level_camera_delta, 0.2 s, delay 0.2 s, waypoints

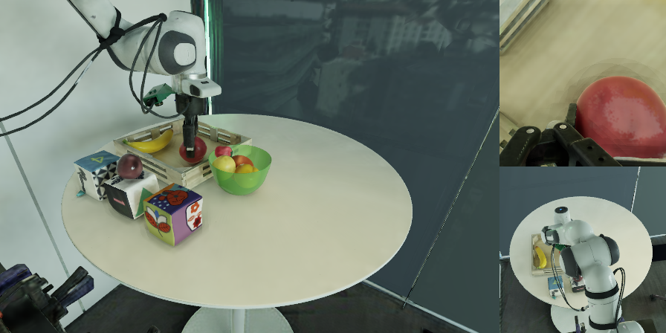R -155 347 706, -2 100 -2, -11 2 99, 75. Camera 387, 2 49 87, 100 -3 0

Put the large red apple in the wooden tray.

R502500504502500498460
